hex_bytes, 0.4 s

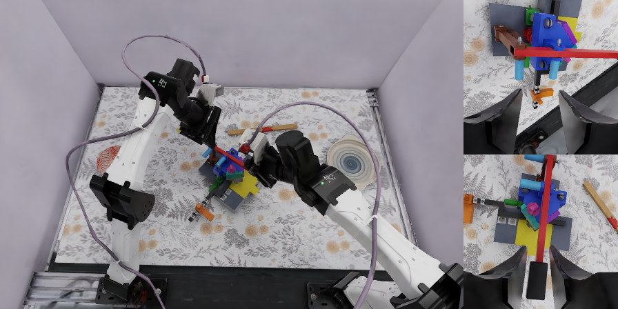R 55 679 311, -65 59 48, 51 -14 85, 26. L -74 685 394, 46 88 10, 80 -36 -49, 43. Camera 909, 0 89 46, 100 0 0

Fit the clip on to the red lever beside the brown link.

7BE74977F83E9025F4B9E8D36B7824A018CC676885
